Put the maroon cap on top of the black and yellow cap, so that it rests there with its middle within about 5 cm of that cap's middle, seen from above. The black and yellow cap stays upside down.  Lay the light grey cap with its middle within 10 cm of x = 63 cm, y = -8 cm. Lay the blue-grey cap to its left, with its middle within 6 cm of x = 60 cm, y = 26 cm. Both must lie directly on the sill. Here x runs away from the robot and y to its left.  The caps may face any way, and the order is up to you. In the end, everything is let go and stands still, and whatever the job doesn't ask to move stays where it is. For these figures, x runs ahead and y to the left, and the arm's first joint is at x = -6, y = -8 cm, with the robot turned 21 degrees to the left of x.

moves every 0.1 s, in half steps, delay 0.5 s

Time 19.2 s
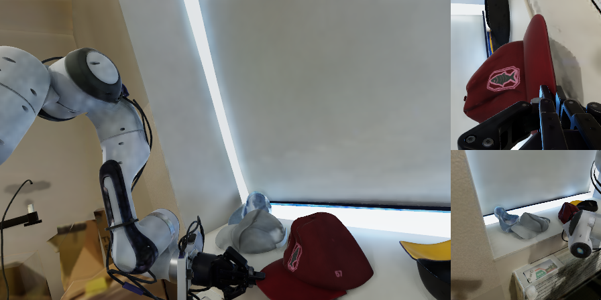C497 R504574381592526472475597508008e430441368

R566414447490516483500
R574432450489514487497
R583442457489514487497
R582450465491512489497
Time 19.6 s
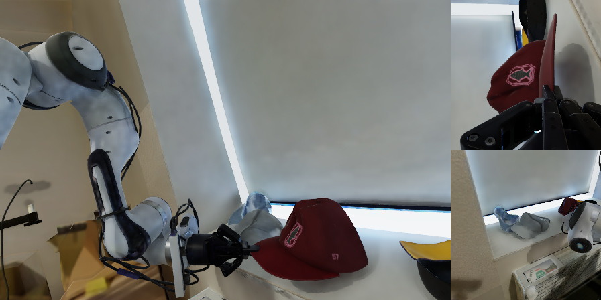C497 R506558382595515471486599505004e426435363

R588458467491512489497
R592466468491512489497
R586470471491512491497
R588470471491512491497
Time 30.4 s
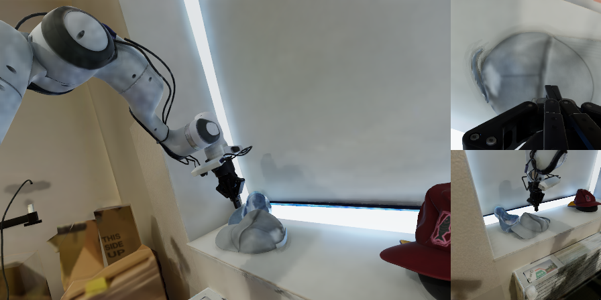C497 R501547446509599494424511564001e438433354

R502520534507502513500
R505518531505502513500
R507518525505502511500
R508516519503502508500
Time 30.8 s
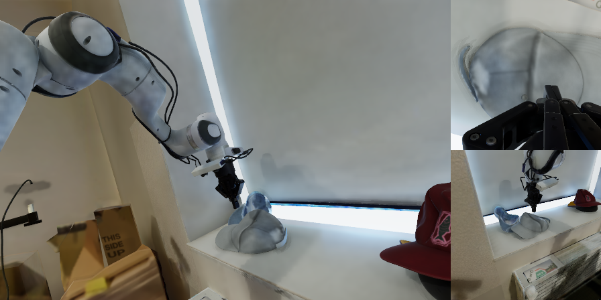C497 R499548449506600497424506565001e439434356

R506516517503502508500
R506514517503502508500
R506514517503502508500
R509512513501502506500
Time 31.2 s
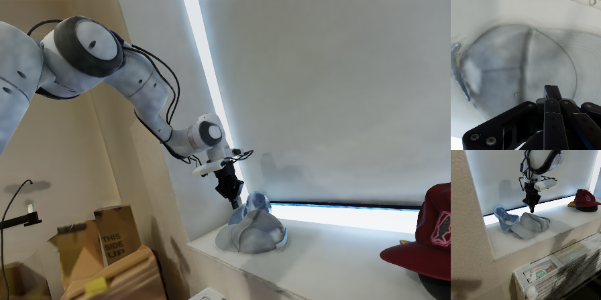C497 R498549452503600499424503565001e440436356

R507510511
R503506506
R500500504
R498496502
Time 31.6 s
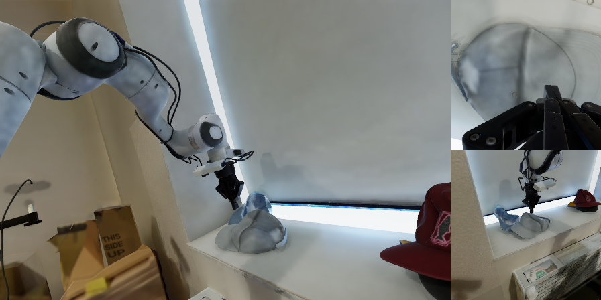C497 R498549453502600499425502566001e440437357

R498494498
R498496496
R498498496
R498498496
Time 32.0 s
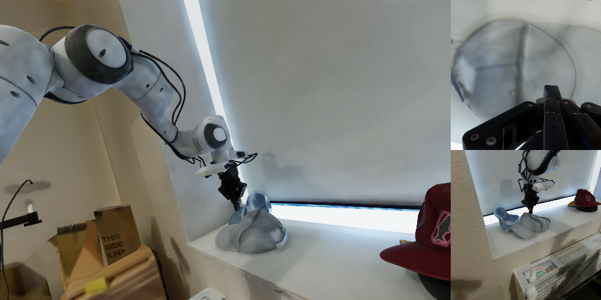C497 R500551454499600500425500566001e442439358

R498498496
R498498496
R498498496
R498498496
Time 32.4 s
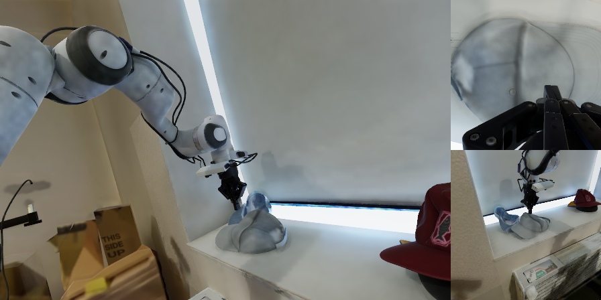C497 R500551455499600500425500566001e443439358

R499520494
R499540494
R499568494
R502590498
R506590503
R510582505
R511564505
R511550507
R511532507503500494500
R511520507503500494500
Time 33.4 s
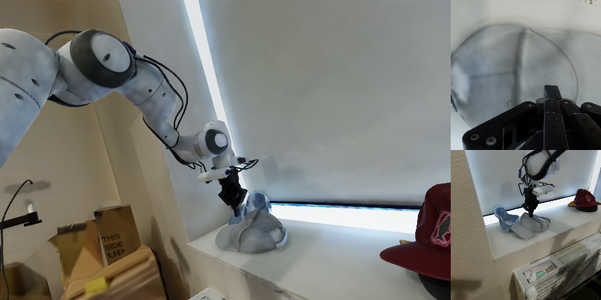C497 R498558453498600499425499566001e444441360

R529514491503500494500
R545512475503500494500
R563514457
R573514444
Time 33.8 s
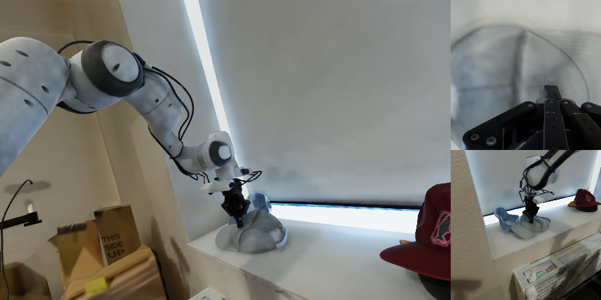C497 R498567453497600499425499566001e446445362

R576514434
R572514429
R568512429
R566510431
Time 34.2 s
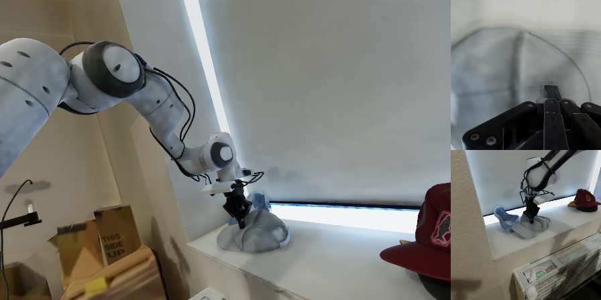C497 R501568452498600499425499567001e447445361

R544506450
R544504448
R545508443
R538508448
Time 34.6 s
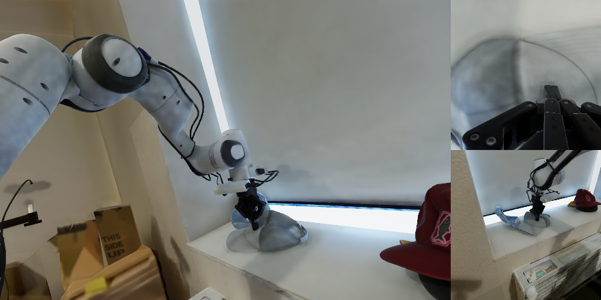C497 R512569442498600499426499567001e450445358

R543510436
R546512429
R541514434
R544514428
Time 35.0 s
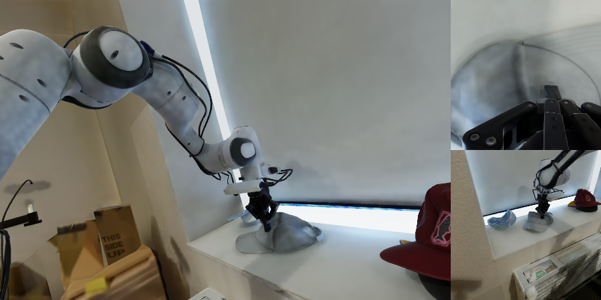C497 R520570434498600499425500567001e453445355

R547514425
R542514430
R544514426
R547514423
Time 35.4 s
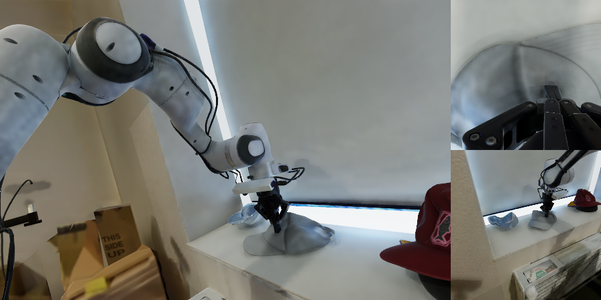C497 R527570426498600499425499567001e455444352

R542514430
R544514426
R547514423
R534502443
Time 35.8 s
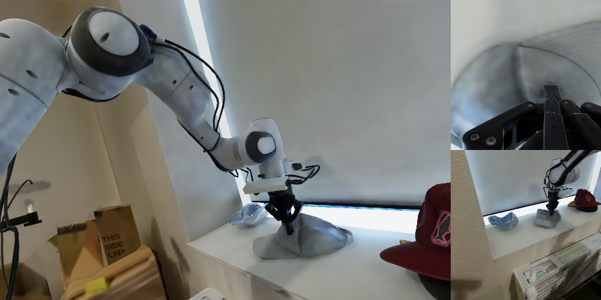C497 R535570417498600499425499567001e458444348

R520490462
R501462490506504499500
R489434509508506497500
R479402524514510498500
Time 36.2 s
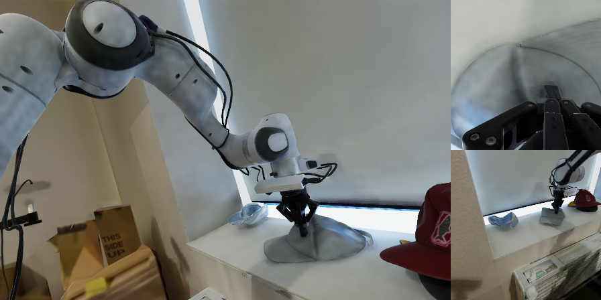C497 R542570407498600499425499567001e460444344

R472382533516514500500
R464398550518516500514
R461422564516518500505
R462450570514518500500
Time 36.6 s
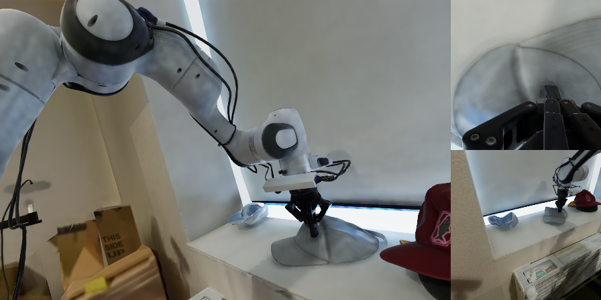C497 R546568401499600501426499568001e461443342

R463480578514518502500
R468496587512518501506
R476504594514518500505
R488508573510516497500
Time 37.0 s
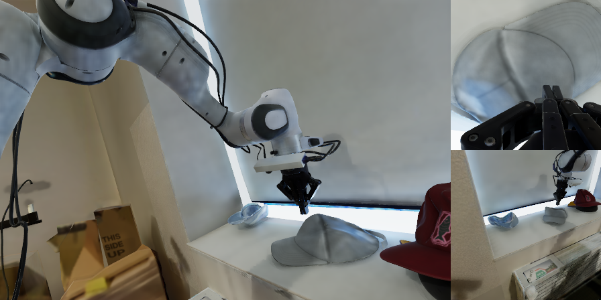C497 R545552408500600510430493571008e456437340

R495512580510516497505
R499512586512516497506
R499512600514518498500
R503512585512514497500
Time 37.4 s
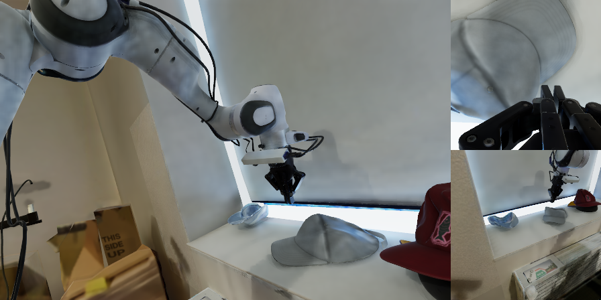C497 R539547419499599516434487574009e453434340

R500514589512516497506
R502512595512516497506
R499512604514518498500
R503512587512514499500
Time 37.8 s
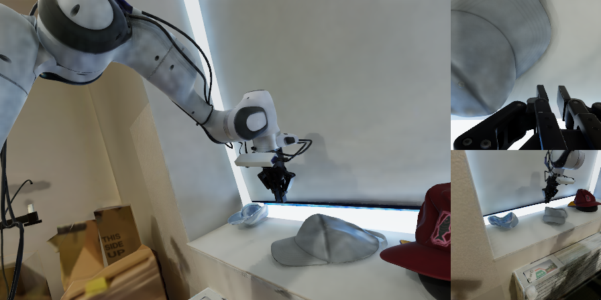C497 R535547430500598521438484577017e452435343

R500512591512516499505
R502512595514516498505
R500512607516518498500
R500512589512516497500
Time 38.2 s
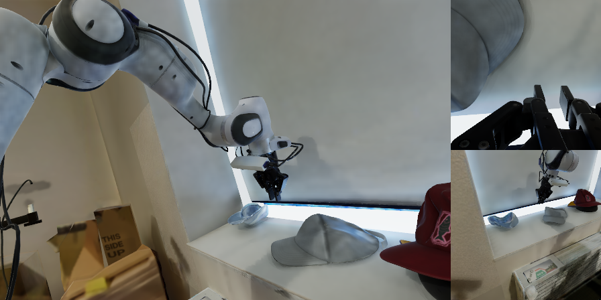C497 R533547441502597526442480579023e452438347

R500512591512516499505
R502512591514516500505
R502510593514516500500
R503512587512516497500
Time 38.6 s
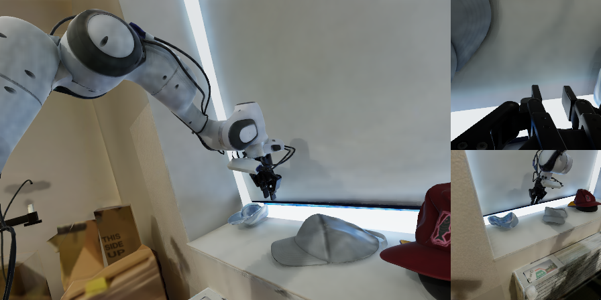C497 R531547452503595531446476580028e453441351

R503512579512514497500
R507512567510512499500
R510512557508512499500
R511510547508510499500
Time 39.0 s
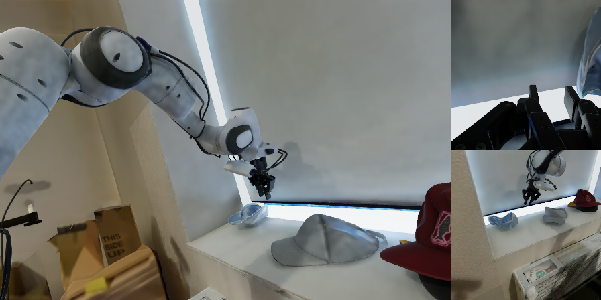C497 R528548463504594535450472582033e453445356

R512510542506510499500
R510510539506510499500
R510508537506510499500
R510508537506510497500
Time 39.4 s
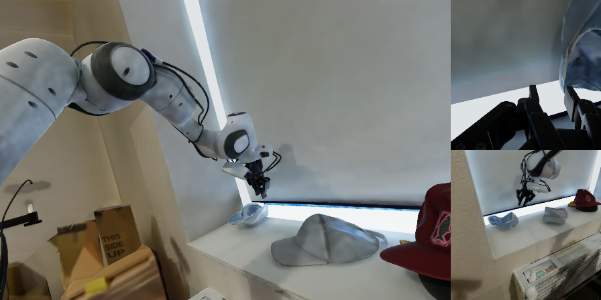C497 R526548472506592539453468582033e452449360

R510510535506510497500
R511510527504508496500
R512510521504508498500
R514510516504508498500
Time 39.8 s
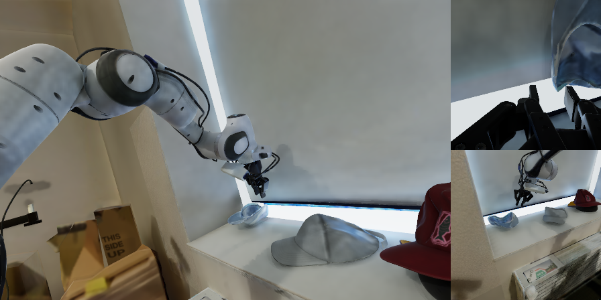C497 R526548476506591540454467582033e453451361

R515508514502508498500
R515508514502506498500
R513508513502506498500
R511510511502506496500
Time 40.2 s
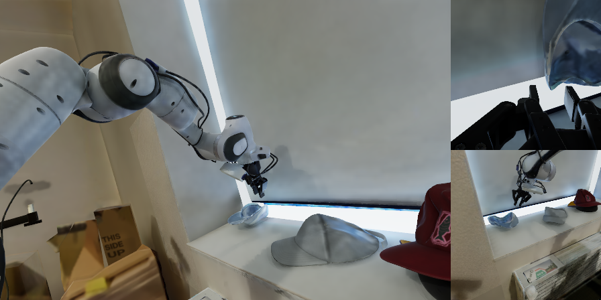C497 R525548479507591542455466582033e452452362

R507508509
R503506506
hold
hold
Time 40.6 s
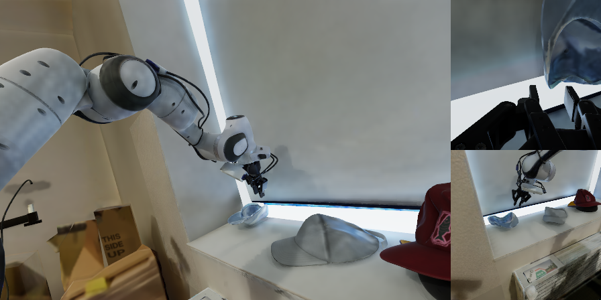C497 R526548480507590542456465583033e453453363

R502496496
R500498496
R498498496
R498498496
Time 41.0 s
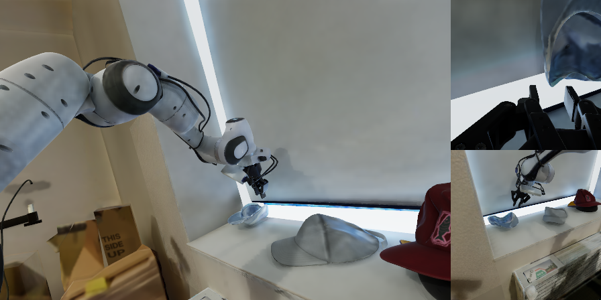C497 R527550481509590543458465583033e453455364

R498498496
R498498496
R498500496
R496500496
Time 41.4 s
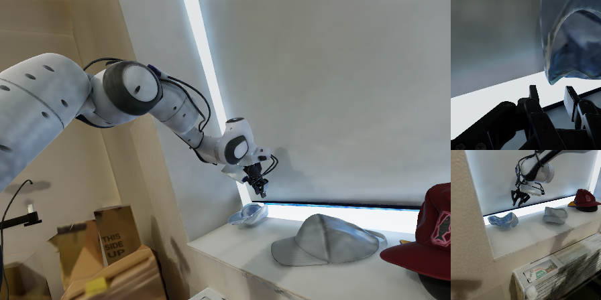C497 R527550482510590543458465583033e453455364

R500504502500492498500
R501510506501484494500
R504520515503472490500
R508528523506462487500
R513536532508456483500
R518538536508454481500
R520542540508454479500
R521542545510454479500
R521544547510462483500
R521546549507470487500
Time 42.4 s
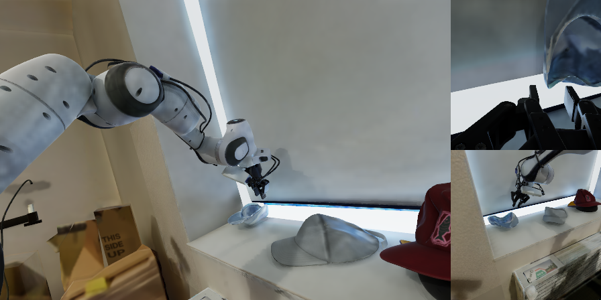C497 R527551483508589544447466578033e454456364

R519548546507480491500
R517548544505486494500
R516548542504492496500
R514548542502494496500
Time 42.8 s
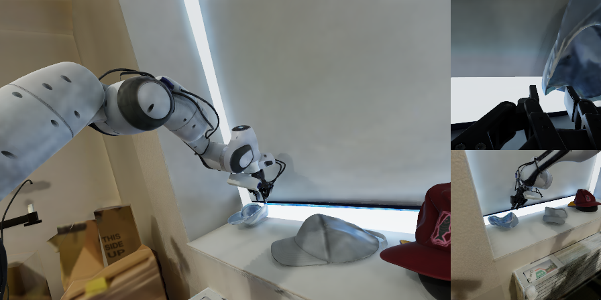C497 R527557486506588547429470564033e457463365

R510534533502494498500
R509522525502494498500
R510510515500494498468
R509502509500494498468
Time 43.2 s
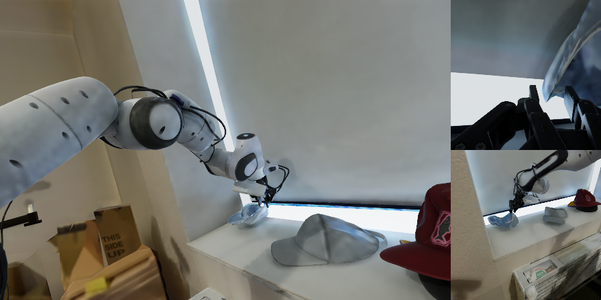C497 R529564491505587550423472558033e459472367

R507500507500494498472
R505502507500494498482
R504504504500496498491
R502504504500498498493
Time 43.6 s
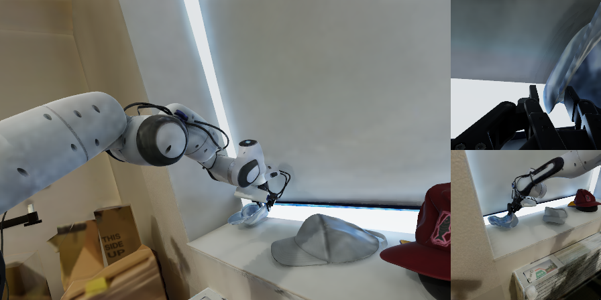C497 R529569495505586551423471557031e459480370

R500502504500498500494
R498502502500500500494
hold
hold
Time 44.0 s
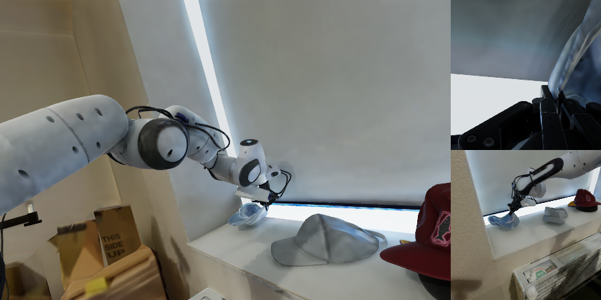C497 R530568495505586551422472556007e459482370

hold
hold
R498482498
R498462498
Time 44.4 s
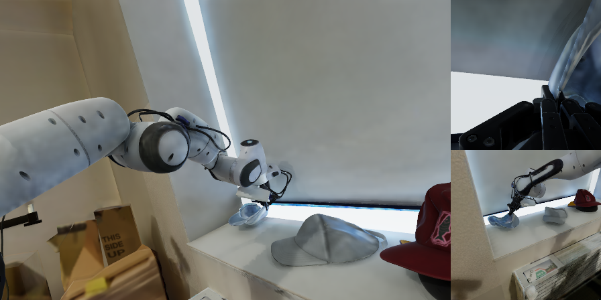C497 R530569496505586551421472555006e459483370

R494446481
R490430465
R479440433
R470456404
R468474406
R461484393
R454486386
R457486401
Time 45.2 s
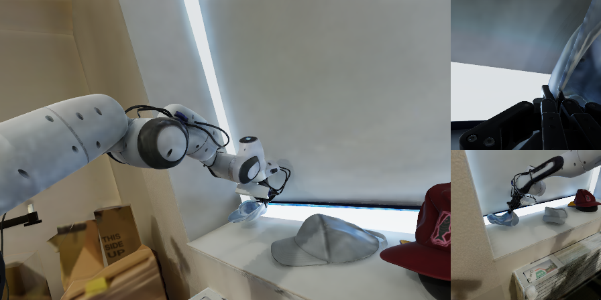C497 R531564496506585552421472555006e459479369

R455484394
R454482386
R458480403
R461490401
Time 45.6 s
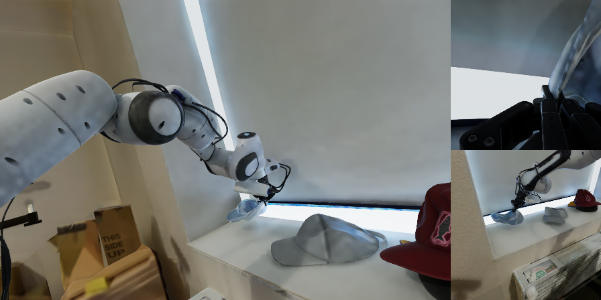C497 R529561487506586551421472555006e461468364

R461498401
R467512420
R473522437
R479526455
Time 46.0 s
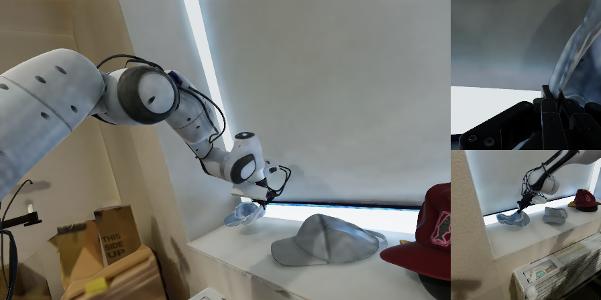C497 R526562476505586551421472555006e462459357

R483526468
R488514479
R494506483
R498498486502502500531
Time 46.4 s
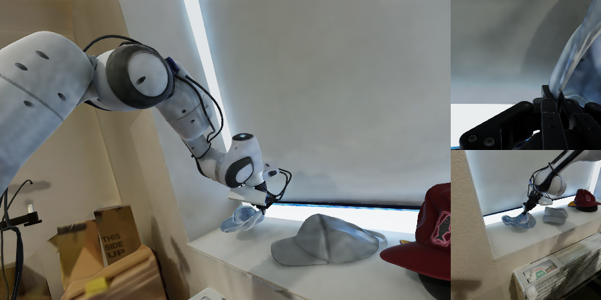C497 R522564467504586551421472554006e462453352

R498498484502502500531
R498498484502502500528
R496496485502502500518
R495494487502502500509
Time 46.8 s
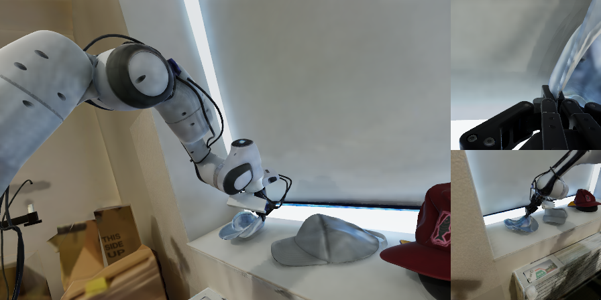C497 R521568464504587550421472555006e463453351

R495492491
R497492494
R496492496
R498494498
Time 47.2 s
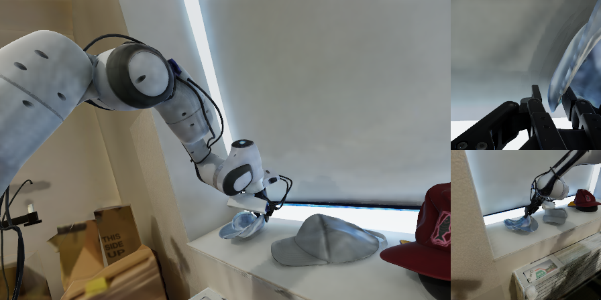C497 R521569464504586551421472555032e463453351

R498496500
hold
hold
R499482488
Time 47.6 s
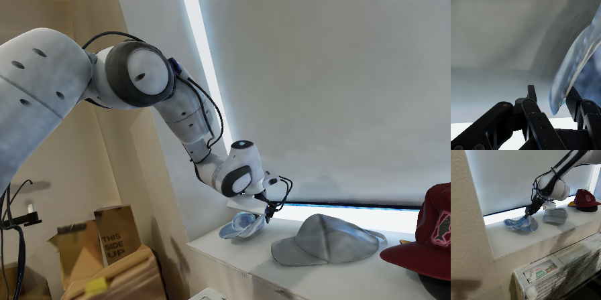C497 R520569463505586551422471555037e463453350

R499462476
R496438461
R492420449
R481408438498498500517
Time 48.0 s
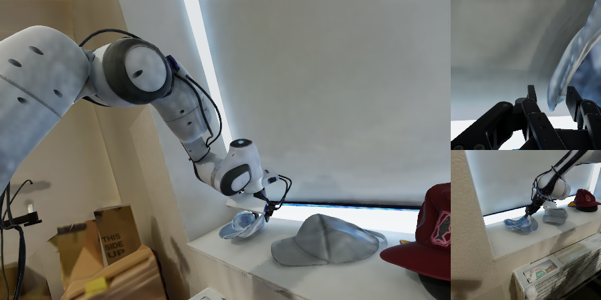C497 R520568462505586551421472555037e463451349

R470402428496498502517
R462404423496498502532
R456408423496498502522
R456416427496498502534
R458422429496496502527
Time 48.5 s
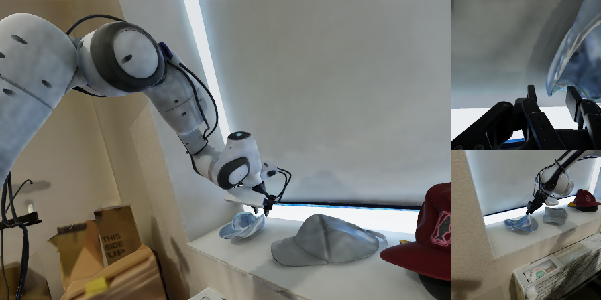C497 R521560458506585552422471555039e461446345

R469446448496496502518
R479466468496498502508
R490484485
R494494497
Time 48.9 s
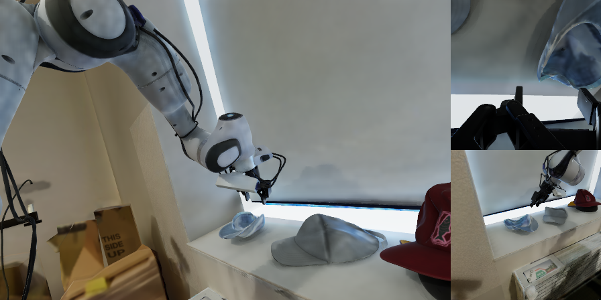C497 R517546449506585553422471556065e454434337

R498496504
R499496506
R501494506
R503494506
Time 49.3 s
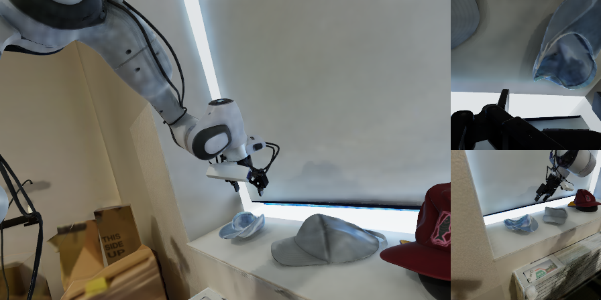C497 R513538442506586551422472555087e447427331

R505492507
R505492507
R506494505
R504498502
